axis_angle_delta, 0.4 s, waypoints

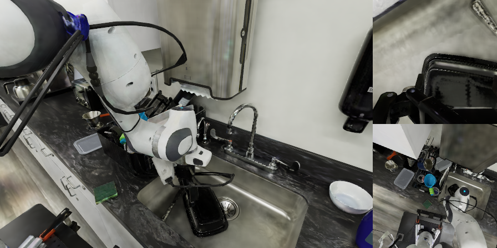R 466 -212 151, -13 -9 -99, 60 79 -15, 88. Camera 75 -471 742, 73 46 -51, 52 -85 -4

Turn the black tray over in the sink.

position: 2.0 2.7 -6.0; rotation: 0.56 -0.53 -0.63 11.3
